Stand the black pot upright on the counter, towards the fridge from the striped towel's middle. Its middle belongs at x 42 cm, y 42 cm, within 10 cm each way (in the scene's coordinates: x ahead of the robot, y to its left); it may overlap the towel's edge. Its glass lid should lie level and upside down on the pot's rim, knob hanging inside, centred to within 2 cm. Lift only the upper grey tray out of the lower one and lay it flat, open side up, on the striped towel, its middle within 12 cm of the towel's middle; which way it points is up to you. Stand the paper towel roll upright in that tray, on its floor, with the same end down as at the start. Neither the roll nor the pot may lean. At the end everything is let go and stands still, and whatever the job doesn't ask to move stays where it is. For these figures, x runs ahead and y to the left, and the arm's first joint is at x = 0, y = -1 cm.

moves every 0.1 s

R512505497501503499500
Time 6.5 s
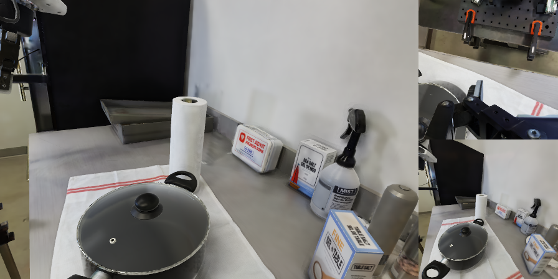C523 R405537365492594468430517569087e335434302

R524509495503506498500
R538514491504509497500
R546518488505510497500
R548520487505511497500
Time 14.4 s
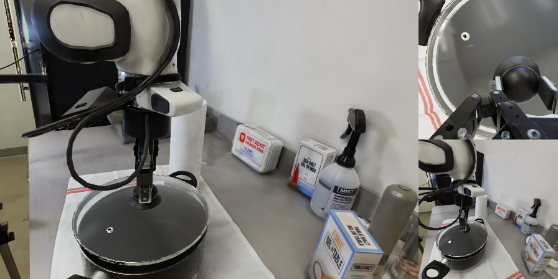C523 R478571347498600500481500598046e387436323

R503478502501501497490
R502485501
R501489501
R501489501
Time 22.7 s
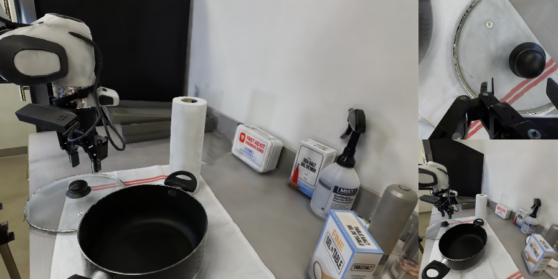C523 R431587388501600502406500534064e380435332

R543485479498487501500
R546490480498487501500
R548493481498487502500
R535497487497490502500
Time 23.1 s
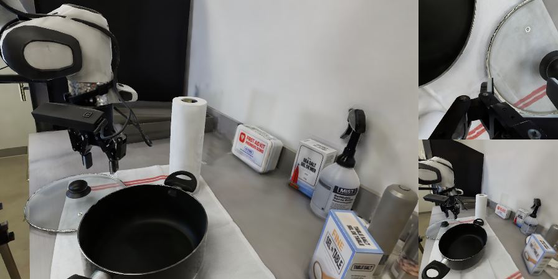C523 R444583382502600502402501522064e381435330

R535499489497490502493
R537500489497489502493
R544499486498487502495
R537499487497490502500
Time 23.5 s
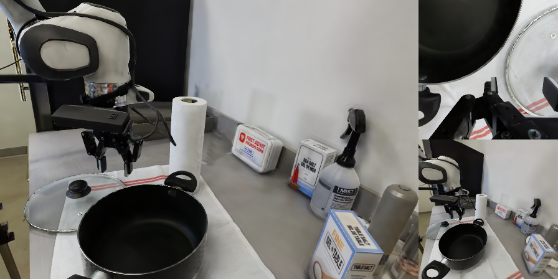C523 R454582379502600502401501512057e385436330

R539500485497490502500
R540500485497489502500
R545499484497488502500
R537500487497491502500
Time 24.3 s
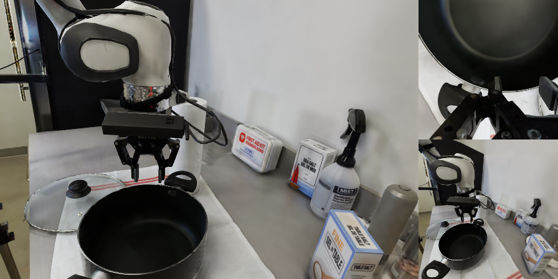C523 R475580371502600502400502492049e395440329

R539501484497490502500
R541501484497489502500
R546500482497487502500
R537501485497490502500
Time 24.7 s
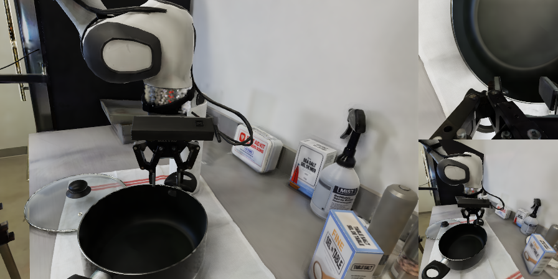C523 R485579367501600503402502481049e400443328

R538502484497490502492
R536502485496490502492
R536501486496490502495
R534501486496491502500
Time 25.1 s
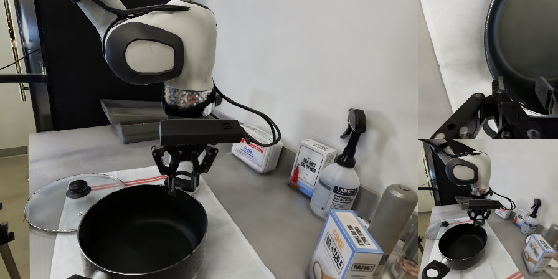C523 R495579364501600503404502473041e404446327

R529502487496493502500
R524503488496494502500
R520503489496494502500
R517503490496495502500
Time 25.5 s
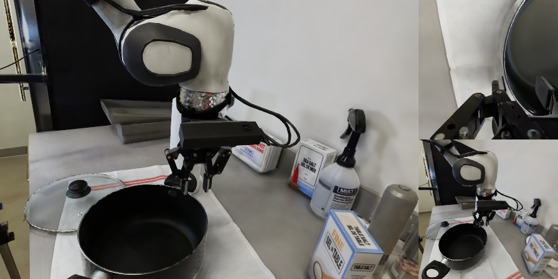C523 R501578362501600503405502468041e408448327

R515502491496496502500
R514502491496496502500
R513502490496496502500
R513502490496496501500
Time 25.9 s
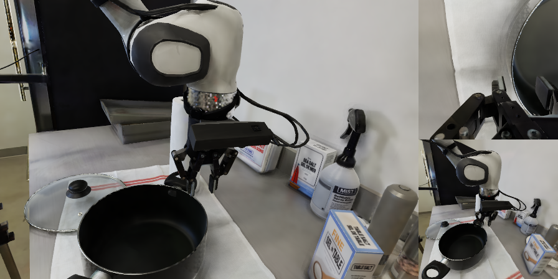C523 R504578361501600503406502465041e410449326

R510503491496497501500
R507503492496498502500
R505503493497498502500
R504502494497499502500
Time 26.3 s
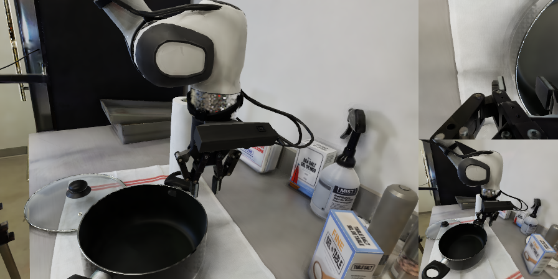C523 R506578361501600503407502463041e410450326

R503502494497499502500
R503502494497499502500
R503502495497499501500
R503502496
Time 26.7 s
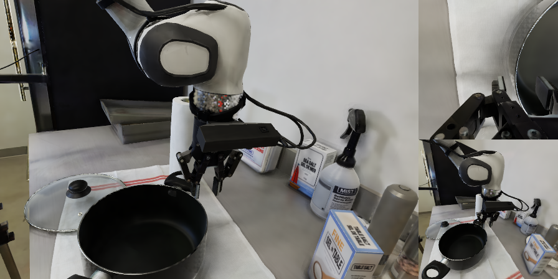C523 R506578360500600501407500462041e411451326

R502502497
hold
hold
hold
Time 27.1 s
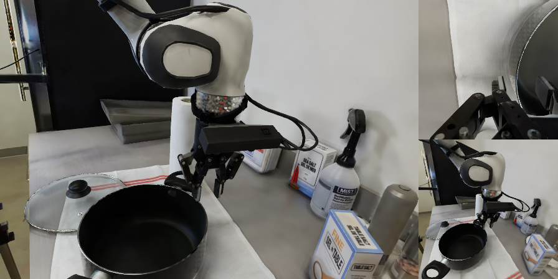C523 R507579359500600500408500462041e412451326

R499499501
R498499501
R498499501
R498499501
R499499501
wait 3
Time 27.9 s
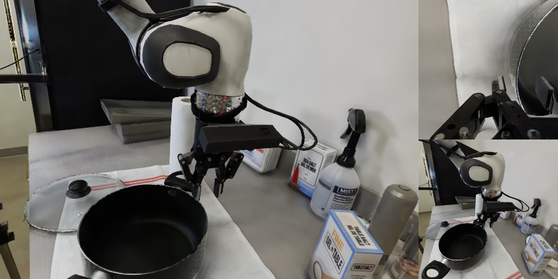C523 R507579359500600500407500462041e412451327

hold
hold
R497510499500500500492
R496522499500500500492
R496533499500500500494
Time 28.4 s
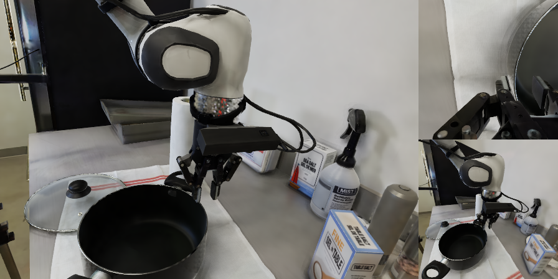C523 R505581359499600499407499463033e412452327

R499542500
R502545502
R504543502
R504531503
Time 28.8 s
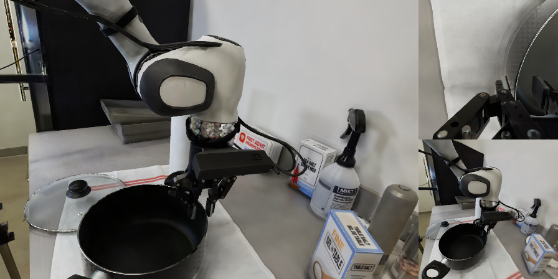C523 R504592358498600499407497463033e416456328

R506519503
R507509503
R507504503
R507503503501500498466
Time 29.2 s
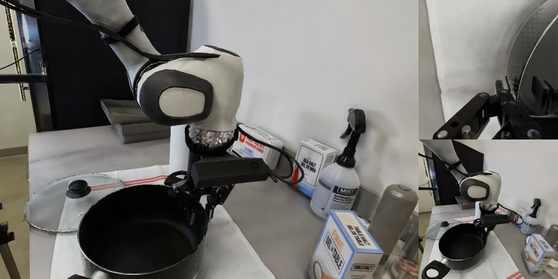C523 R504594358498600499407498463032e418457328

R507504503501500498466
R506504503501500498470
R504504502501500499479
R502504501500500500488
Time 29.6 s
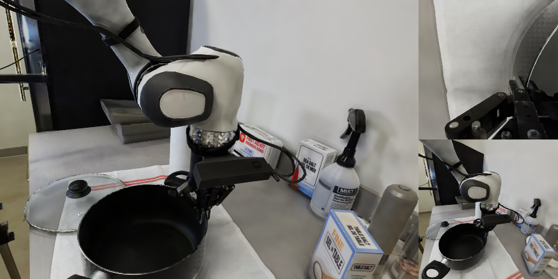C523 R506595359500600500407500463004e418458328

R500503500
R500503500
R500503500
R500503500
R500503500
R500503500
R500503500
R500493500
R500483500
R499466500
R499448500
R499432500
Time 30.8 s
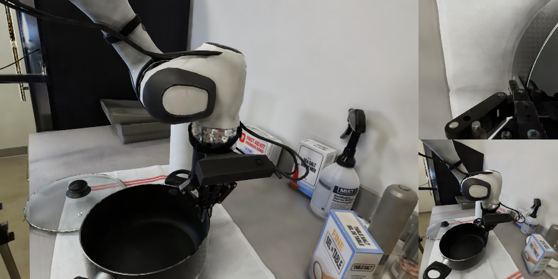C523 R507592359500600500407500463004e417457328

R496420500
R491422500
R488430500
R486448499
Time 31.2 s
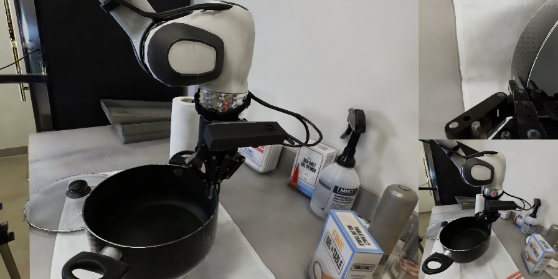C523 R509577359502600498407501463004e412452327

R485463499
R485474499502500503496
R486478500502500503496
R486478500502500502496
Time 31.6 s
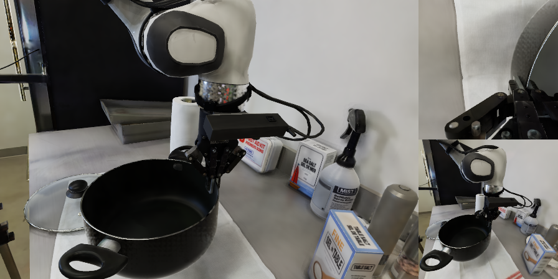C523 R509575359501600498407501463004e410450327

R486478500
R488478500
R491480499
R495485498
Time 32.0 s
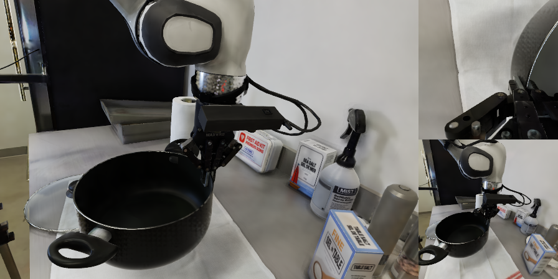C523 R506570360499600499407499464004e408448326

R498491497
R500498498
R502503499
R503505501
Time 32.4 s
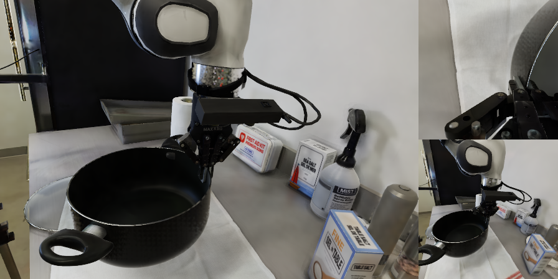C523 R504568358500600500407499463004e406446325

R504504502
R505503503
R505503503
R505503502
R505503502
R506502502
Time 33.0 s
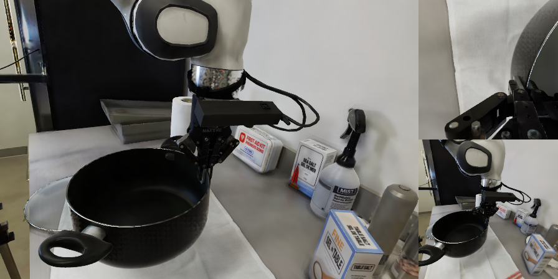C523 R504569359499600500407499463004e406447325

R506501502
R505500501
R503500501
hold
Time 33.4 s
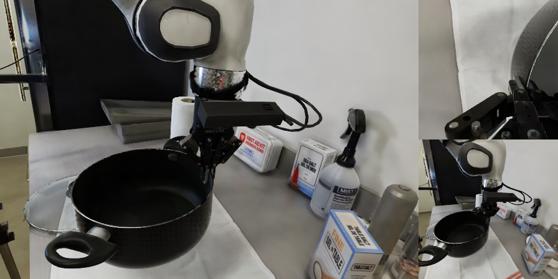C523 R506569359500600500407500463004e407447325

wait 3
R485500503500504500496
R471500507500507500496
R457499511500511500496
R445497513499513500496
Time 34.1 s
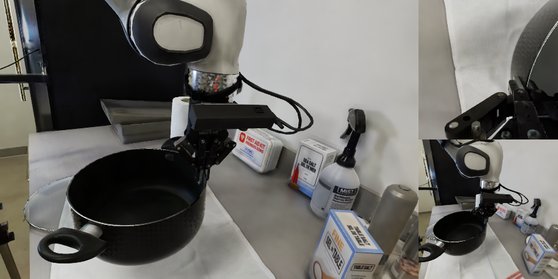C523 R502571361499600501406500467004e405446326

R439494513499515500496
R449491507499512500496
R449491505499512499496
R449491504499513499496
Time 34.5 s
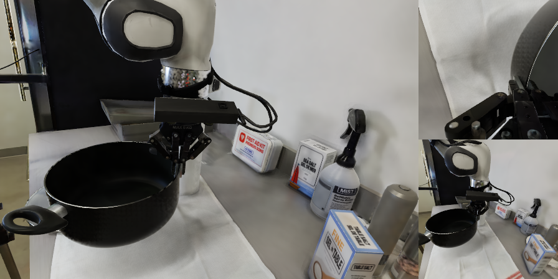C523 R489571365499600500403499477004e398442326

R445493506499514499496
R452493505500512499495
R451493507500512499496
R450492507500513499496
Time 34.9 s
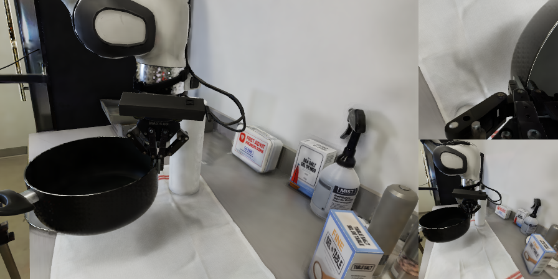C523 R477571368498600500401498487004e391438326

R446492508500515499496
R454492506500512498496
R453492509500512498495
R452492511500513498496
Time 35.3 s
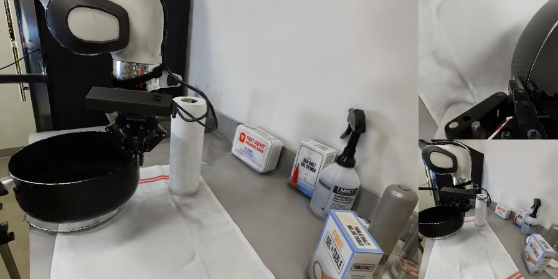C523 R466571372498600500400498497004e385435326

R449493514500515498496
R458493511500512498496
R458492514500513498496
R458492516500514498496
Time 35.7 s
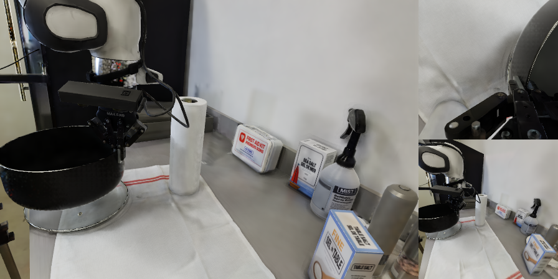C523 R454571376498600500400498508004e378433326

R455492521500515498495
R463493517500512498495
R464493520500513498495
R465493522500514498495
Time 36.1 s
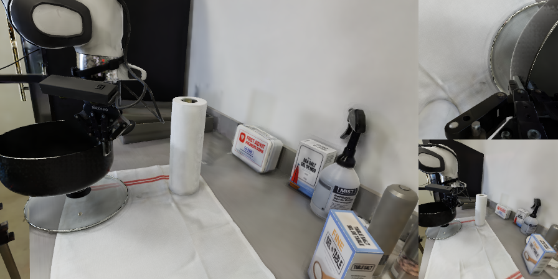C523 R444571383498600499402498519004e374432326

R462494527501516498495
R469494522501512498495
R469494525501512498496
R471493527501513498495
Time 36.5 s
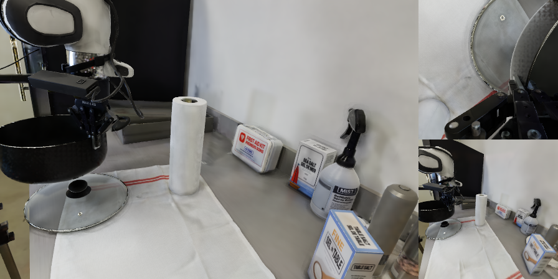C523 R435571391498600499404498529004e371432328

R469493532501515498495
R475494527501513498495
R475494530501513498495
R476494533501513498495
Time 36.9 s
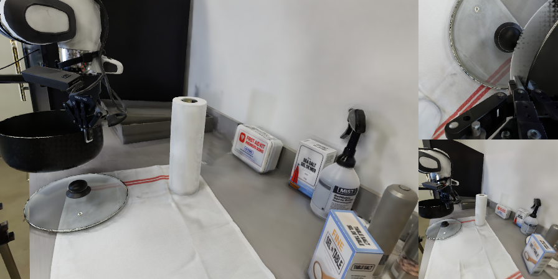C523 R427570399498600499408499539004e370432329

R475494539501514498495
R481495534501512498495
R481497536501512499495
R481498537501512499495
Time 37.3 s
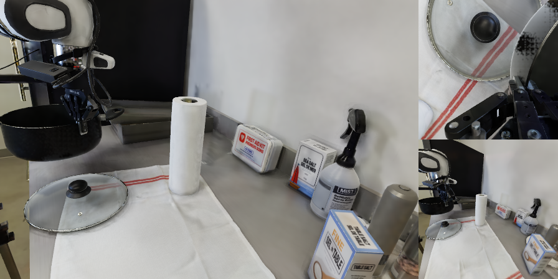C523 R420569408499600500413499549004e369432331

R479499542500514499495
R483499535500511499495
R482504537500511499495
R481510537500511499495
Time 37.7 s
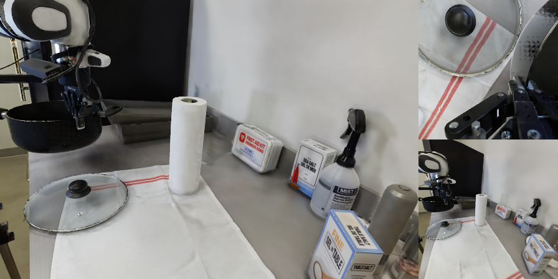C523 R414570418499600500418499558004e372433334

R479514540500513499495
R484512533500510499495
R490522527501508499496
R495531521502506499495
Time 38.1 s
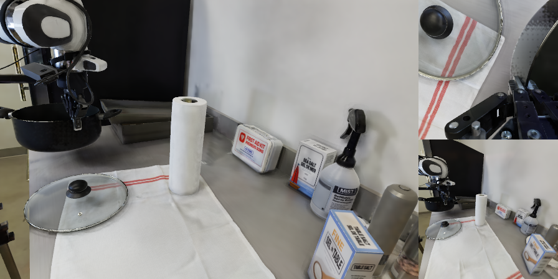C523 R408575425499600498423500564004e377436340

R498538517502505499495
R499534515502504499495
R500531513502503499495
R501526513502502498495
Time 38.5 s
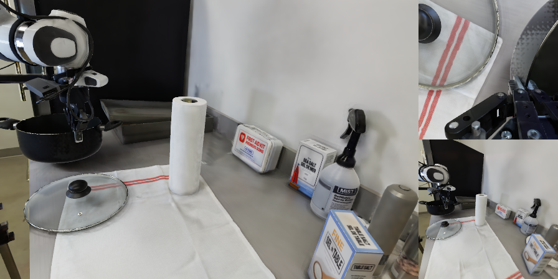C523 R407586426498600498425500566004e384440346

R502522512503502498495
R502518510503502498495
R501513509503502498495
R501510509502501498495
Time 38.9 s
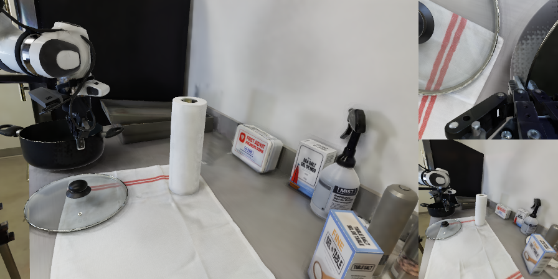C523 R408592426498600498425500566004e388443349

R500508509502501498495
R500507509503501498495
R499509508502502498496
R499511506502502498496
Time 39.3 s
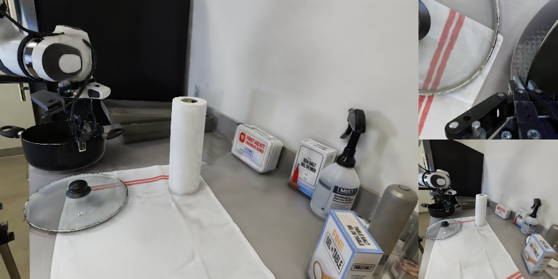C523 R408593428498600499425499566004e389444350

R499510505502502498496
R498508504
R498507503
R497506503
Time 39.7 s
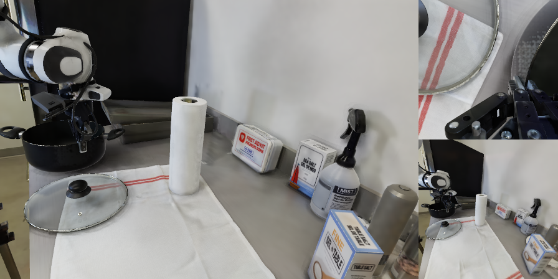C523 R409594428498600499425499566004e389445351

R497505503
R497505503500501498532
R497504502500501499532
R497504501500501499530
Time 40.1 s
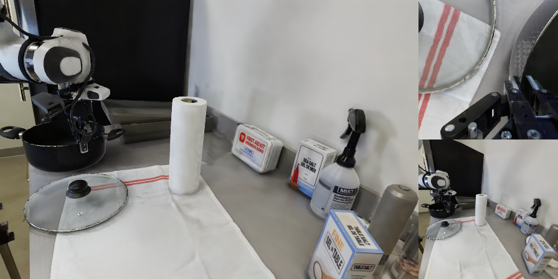C523 R408594429500600500426500567018e389445352

R498504498500500500521
R500504496499500500513
R501503495
R500502496
